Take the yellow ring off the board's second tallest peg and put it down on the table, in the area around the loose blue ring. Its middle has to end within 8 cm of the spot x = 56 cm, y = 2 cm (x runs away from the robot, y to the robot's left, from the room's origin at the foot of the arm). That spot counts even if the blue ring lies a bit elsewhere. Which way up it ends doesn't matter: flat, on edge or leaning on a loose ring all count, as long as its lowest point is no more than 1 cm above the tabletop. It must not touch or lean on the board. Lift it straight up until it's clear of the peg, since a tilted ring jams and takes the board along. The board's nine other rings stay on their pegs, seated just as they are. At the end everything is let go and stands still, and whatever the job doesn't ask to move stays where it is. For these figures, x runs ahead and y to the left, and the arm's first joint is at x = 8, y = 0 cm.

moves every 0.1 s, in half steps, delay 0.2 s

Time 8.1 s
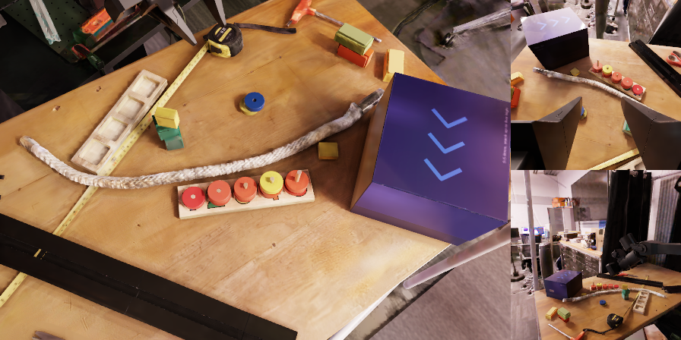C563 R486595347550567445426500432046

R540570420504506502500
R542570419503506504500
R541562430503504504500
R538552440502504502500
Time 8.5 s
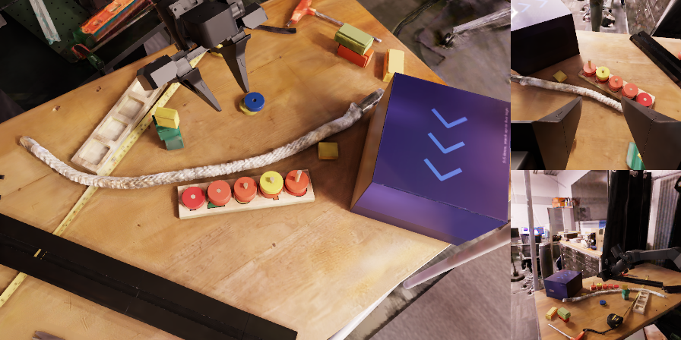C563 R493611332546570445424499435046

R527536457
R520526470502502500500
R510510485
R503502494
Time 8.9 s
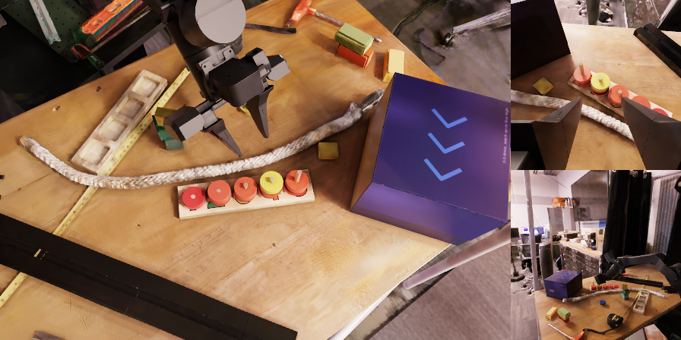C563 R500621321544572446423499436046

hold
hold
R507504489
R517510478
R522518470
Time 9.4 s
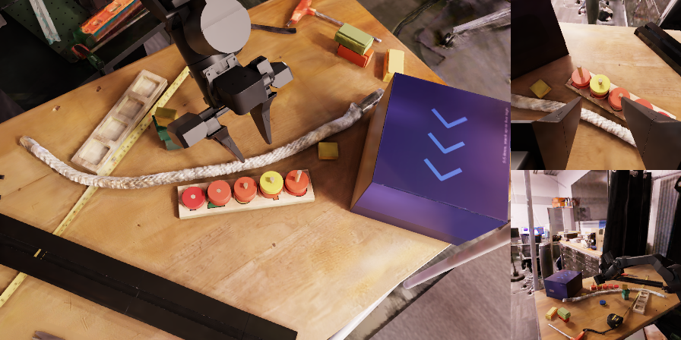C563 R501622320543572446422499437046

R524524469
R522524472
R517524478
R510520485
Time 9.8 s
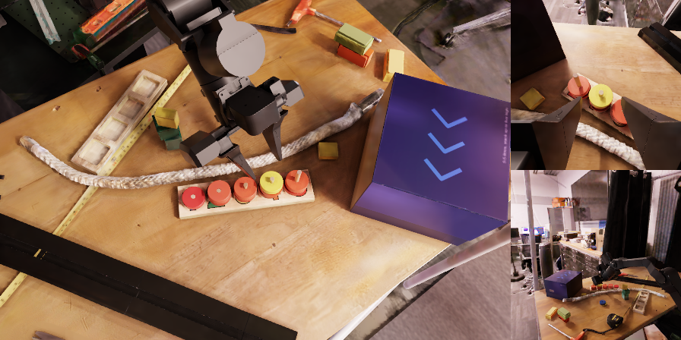C563 R505626315543572446422499437046

R507516489
R505510495
R504508497
R500504496
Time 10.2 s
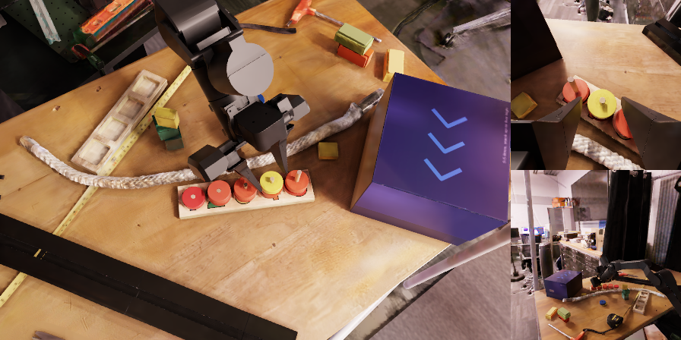C563 R507630312543572446422499437046

hold
hold
hold
hold
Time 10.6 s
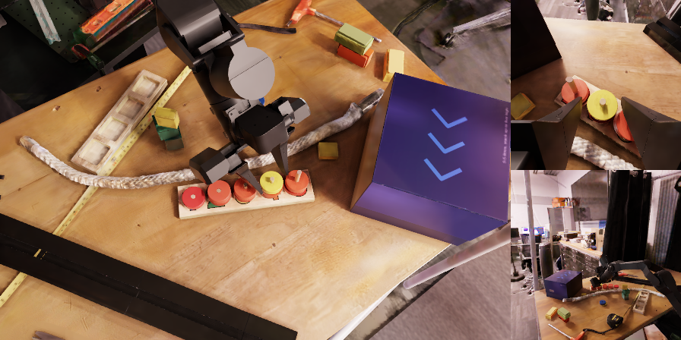C563 R507631312543572446422499437046

hold
R500500500500502500482
R500502500500502500482
R500500500500500500492
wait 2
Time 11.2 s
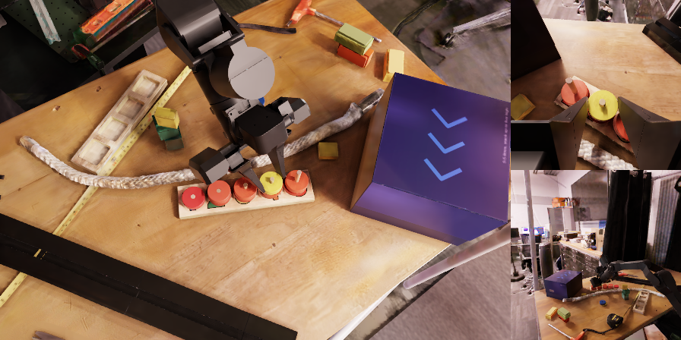C563 R507631311543572446422500437033

hold
R500490500500500500506
R500482500
R500470500
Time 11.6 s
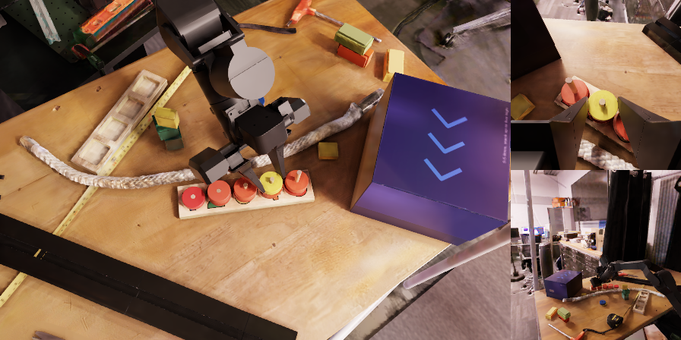C563 R507631312543572446422500437033

R500466500
R502464500
R500466500
R500482500
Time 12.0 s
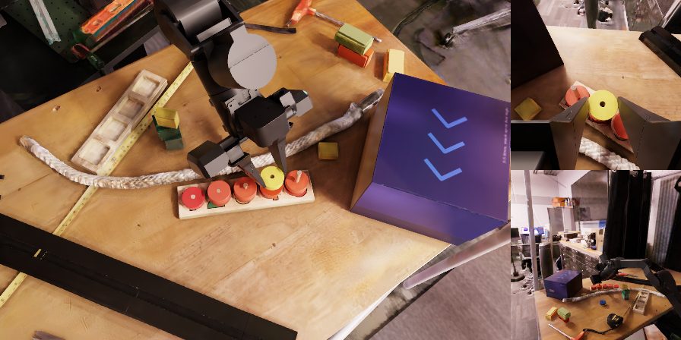C563 R508625311543572446422500437033

R500496500
hold
hold
hold
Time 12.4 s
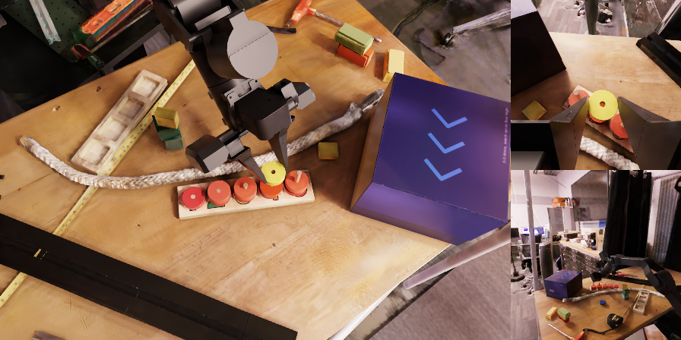C563 R508622311543572446422500437033

hold
R499498522
R501496544
R503494577500496500500
R504494599498494500500
R503502607498494500500
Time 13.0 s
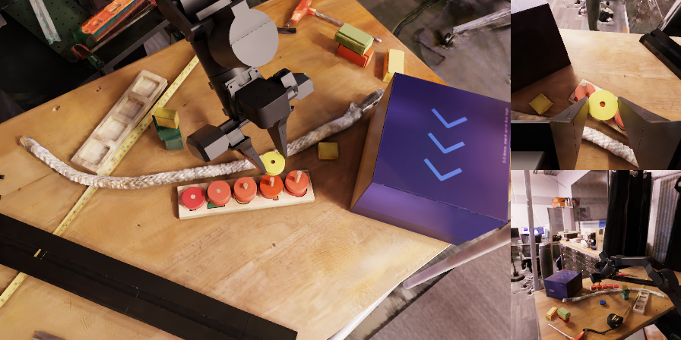C563 R508622317543572446423499437033

R503506607500494500500
R501510605
R499516605500496500500
R502528601498494500500
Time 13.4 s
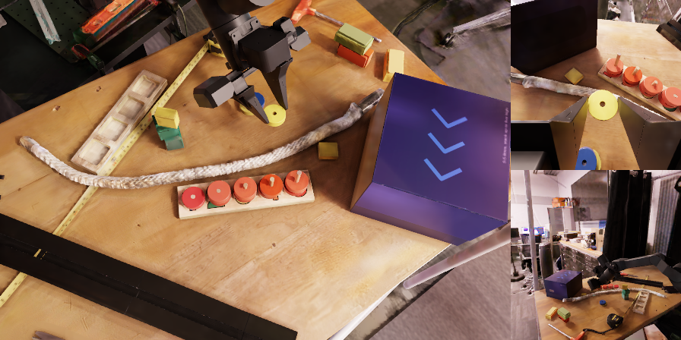C563 R509621339546572448425499433033

R502538599
R501548577
R501552559500498500500
R500550536
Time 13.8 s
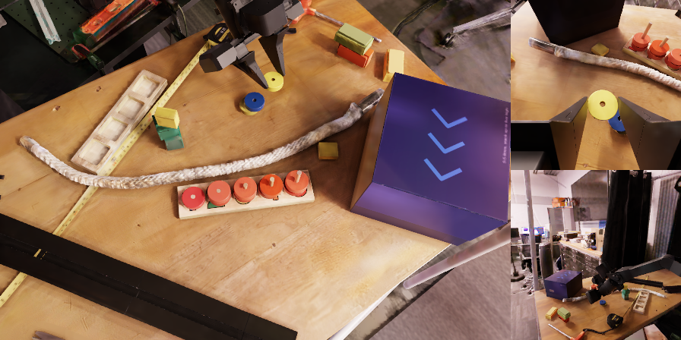C563 R509627359547572449428498431033

R499544522
R501532510
R500526504
R500516500
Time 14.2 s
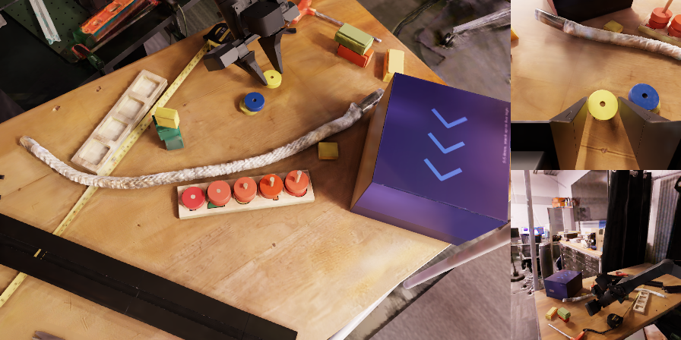C563 R509636366548572449428498430033

R500510500
R500504500
hold
hold
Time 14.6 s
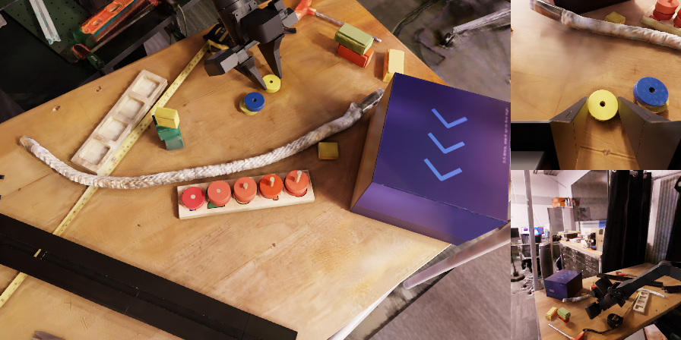C563 R509639366548571449428498430033

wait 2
R498502502500500500514
R500500500500502500514
R500500500500500500509
hold
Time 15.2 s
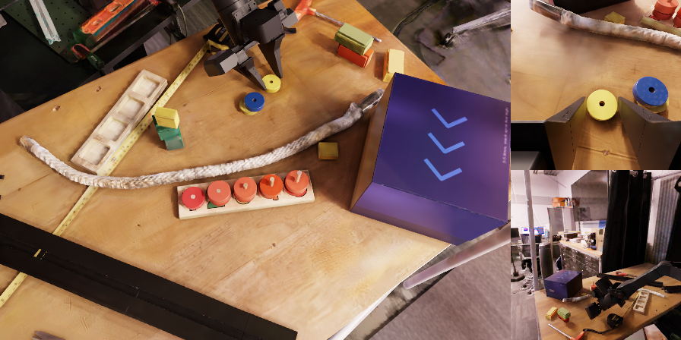C563 R509640366548571449428498431044

hold
hold
hold
R500480502
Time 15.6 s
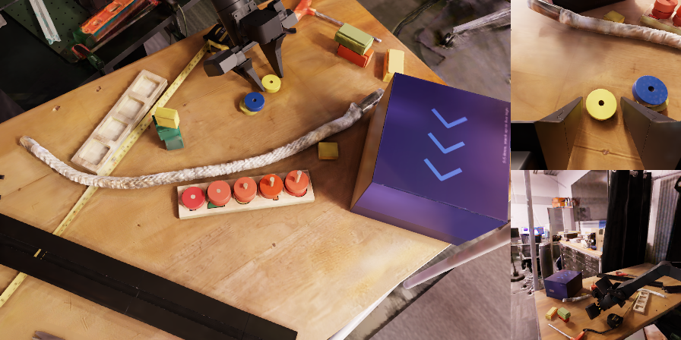C563 R509640366547571448428498431045

R498460504
R488430513
R477412521
R468416532500500500540
R463428536500502500540
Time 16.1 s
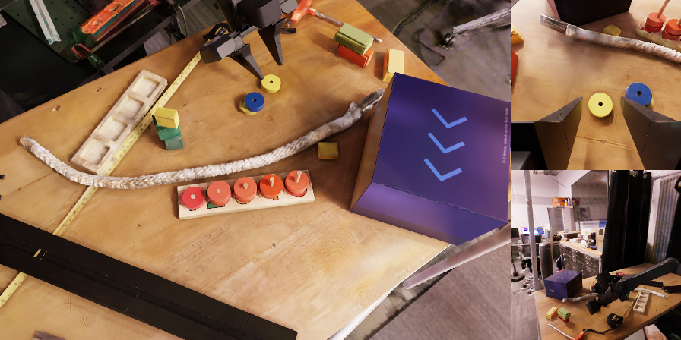C563 R507630368548571449428498430045

R477460523500502500527
R493488507500500500505
hold
hold
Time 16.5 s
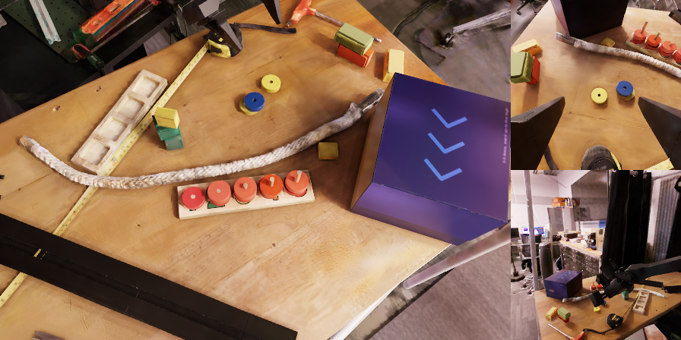C563 R502618373548571448428498431087

hold
hold
hold
hold
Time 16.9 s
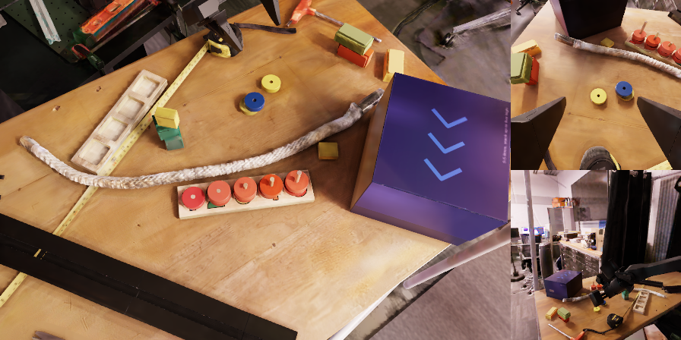C563 R502618373548571448428498431085

hold
hold
hold
hold
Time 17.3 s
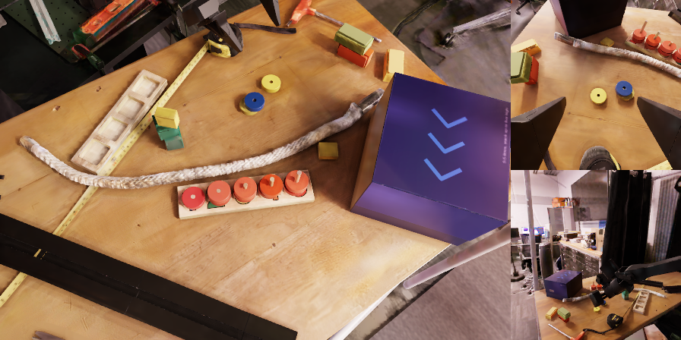C563 R502618373548571448428498431085

hold
hold
hold
hold
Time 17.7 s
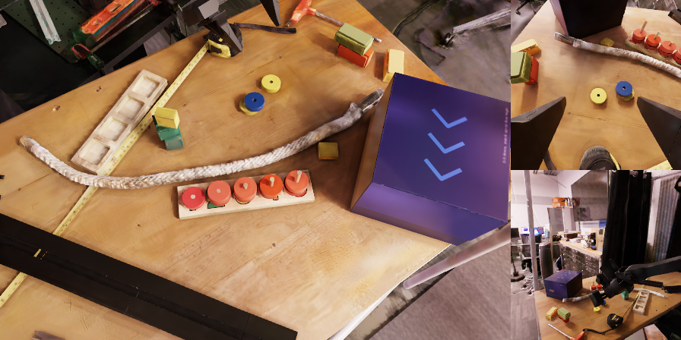C563 R502618373548571448428498431085

hold
hold
hold
hold
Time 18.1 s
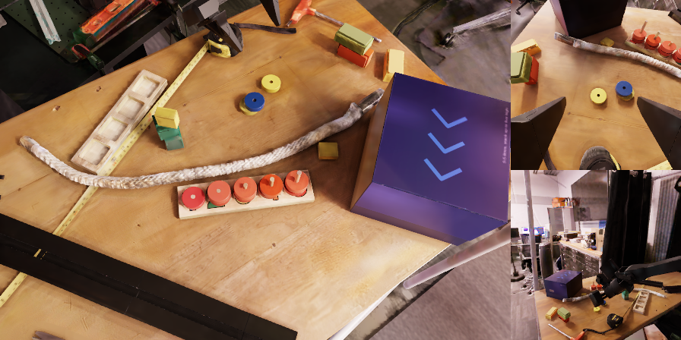C563 R502618373548571448428498431085

done
